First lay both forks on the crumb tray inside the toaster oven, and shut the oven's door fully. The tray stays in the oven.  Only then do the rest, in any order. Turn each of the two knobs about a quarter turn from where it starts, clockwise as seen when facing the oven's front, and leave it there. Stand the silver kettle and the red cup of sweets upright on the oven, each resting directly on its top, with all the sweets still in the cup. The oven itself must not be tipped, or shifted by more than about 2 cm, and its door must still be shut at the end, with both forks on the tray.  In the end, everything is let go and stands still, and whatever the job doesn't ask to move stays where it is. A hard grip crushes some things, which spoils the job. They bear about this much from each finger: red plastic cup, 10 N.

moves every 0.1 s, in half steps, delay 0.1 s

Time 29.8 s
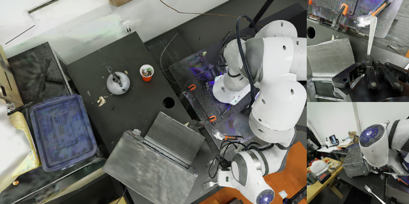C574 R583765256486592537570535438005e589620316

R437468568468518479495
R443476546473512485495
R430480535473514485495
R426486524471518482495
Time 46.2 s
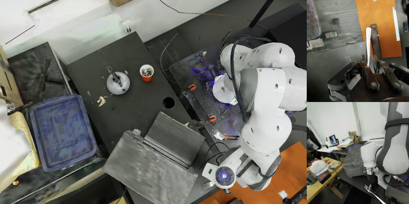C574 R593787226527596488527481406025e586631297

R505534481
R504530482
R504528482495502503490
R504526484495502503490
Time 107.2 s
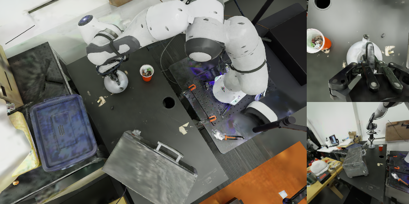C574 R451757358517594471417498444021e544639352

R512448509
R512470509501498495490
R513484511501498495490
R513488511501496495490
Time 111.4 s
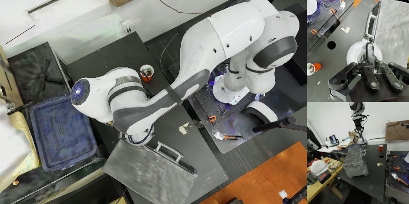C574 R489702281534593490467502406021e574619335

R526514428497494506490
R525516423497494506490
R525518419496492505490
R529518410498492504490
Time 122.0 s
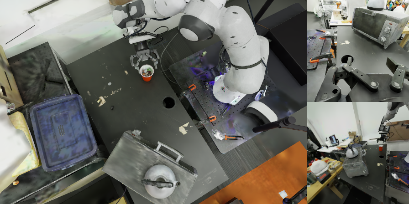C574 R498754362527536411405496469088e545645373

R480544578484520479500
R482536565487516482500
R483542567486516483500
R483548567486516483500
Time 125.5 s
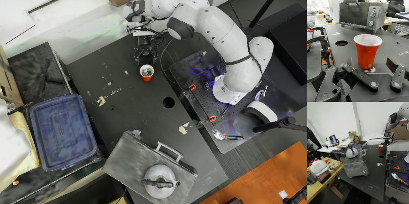C574 R494780382508524403400500492088e539674391

R507506443
R508504445
R508500445
R509496458
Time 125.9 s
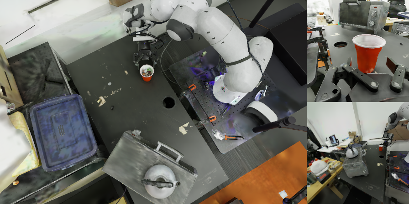C574 R494782375509523403400501491088e538673389

R509494463
R507494468
R507494468
R507496468
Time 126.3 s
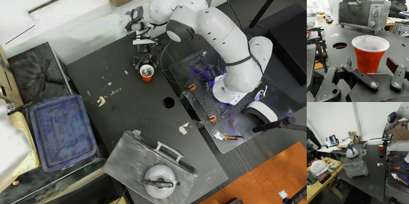C574 R494783371509523403400501491088e537672388

R507496468
R507496468
R507496473
R506494478
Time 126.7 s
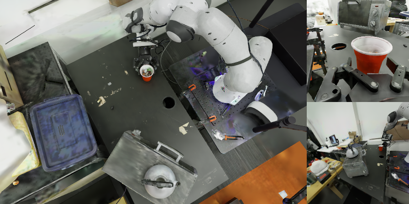C574 R494783368509523403400501491088e537671387

R507494484
R506492487
R506492490
R506492490
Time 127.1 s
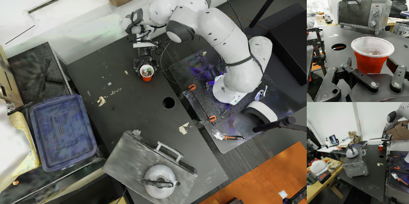C574 R494783367509523403400501491088e537670386

R506492490
R505494493
R503498498
hold
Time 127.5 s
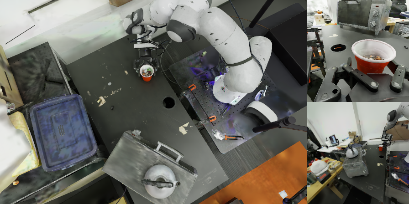C574 R495782366508524403400500492088e537668385

R502502503
R499504503
hold
hold
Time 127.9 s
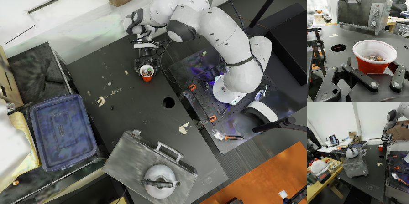C574 R495782366508525403400500492088e537667384

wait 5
R498504501498500501480
R498504501498500501480
R498504501498500501483
R499502503500498500493
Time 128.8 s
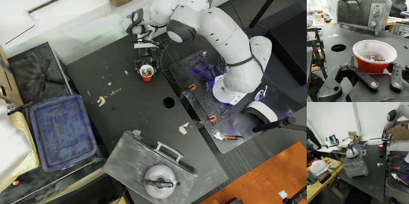C574 R495782366508525403400500492072e537667384

hold
hold
hold
hold
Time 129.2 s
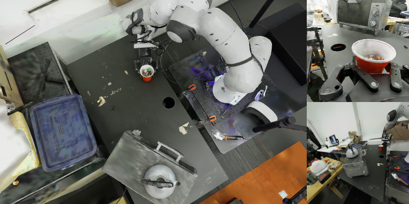C574 R495782366508525403400500492068e537667384

hold
R504498500
R504498500
R506480494489498497500
R510462490480498497500
R508456491476498498500
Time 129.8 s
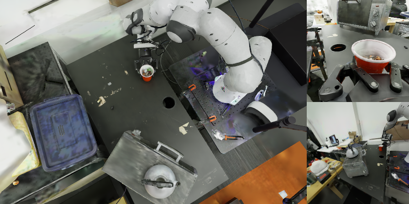C574 R495782365509523403400500491068e537668385

R503458498476500498500
R501454502473500497500
R500448504470500496500
R500442504468502495500
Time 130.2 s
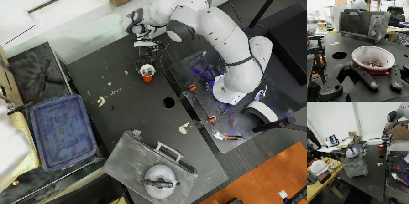C574 R496776364510512401400499490068e537670387

R499440505467502494500
R497442506467502494500
R492446507469502494500
R489448509479502496500
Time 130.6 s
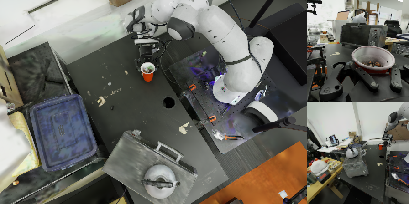C574 R497768364510497401400499490068e539673390

R486448508488502495500
R488458507494504497500
R489464504495504496500
R489470501496504498500
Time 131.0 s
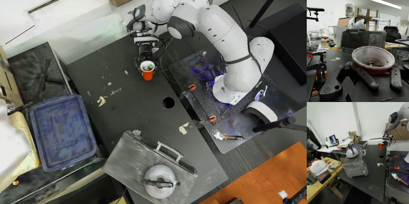C574 R496765364510491401401499490068e539674392

R489472501496504498500
R489474501496504498500
R490474503496504498500
R492476502
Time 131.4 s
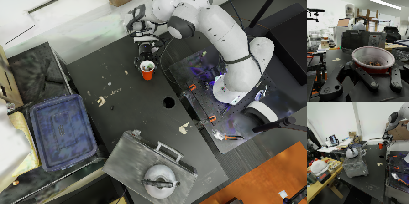C574 R496764364510490401401499490068e539674392

R495482503
R498490501
R501496497
R503500494
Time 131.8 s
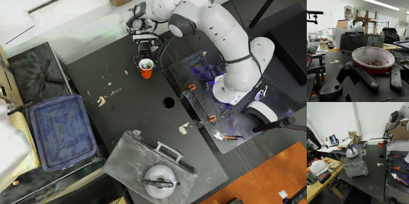C574 R495761366509490401400500491068e540673393

R503502494
R504502495
hold
hold
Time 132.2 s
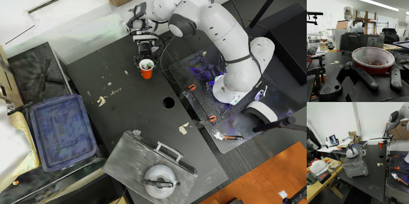C574 R495761365509489401400500491068e540672393

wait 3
R500504500
R500504500
R500506500
R496470481
R494434465
R489402449
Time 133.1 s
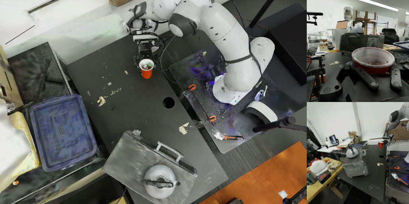C574 R495759364508488401400500492068e541670392

R488380438
R488372431
R490372430
R492378429504500495500
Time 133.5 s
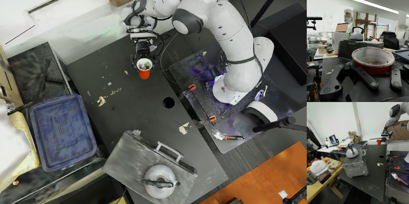C574 R493743357509488401400498491068e543658387

R492384426504502495500
R489396416504502495500
R489406407504502495500
R488426401504502495500
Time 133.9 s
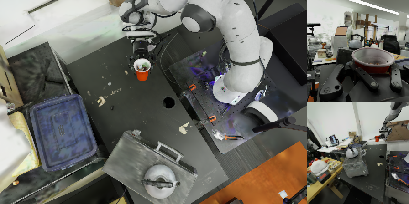C574 R491726347509487401400498491068e549644379

R487444400504502495500
R487460413504502495500
R486474414504502495500
R485484412505502497500
